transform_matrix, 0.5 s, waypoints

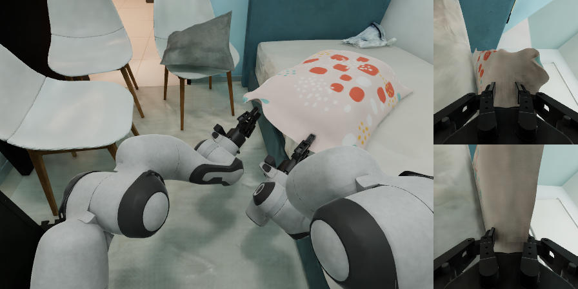R 550 -370 454, 61 -67 42, -28 31 91, 38. L 724 -215 451, 59 -69 42, -27 33 91, 33. Camera -6 9 1008, 71 -7 -70, -9 -100 1
right matrix: 0.743 -0.285 0.606 0.550 0.670 0.311 -0.674 -0.370 0.003 0.907 0.422 0.454; gripper: 0.038
left matrix: 0.763 -0.270 0.587 0.724 0.646 0.328 -0.689 -0.215 -0.007 0.905 0.425 0.451; gripper: 0.033

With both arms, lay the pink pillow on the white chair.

right matrix: 0.744 -0.290 0.602 0.544 0.669 0.323 -0.670 -0.365 0.000 0.901 0.435 0.486; gripper: 0.000
left matrix: 0.766 -0.275 0.580 0.718 0.642 0.338 -0.688 -0.208 -0.007 0.900 0.436 0.483; gripper: 0.000
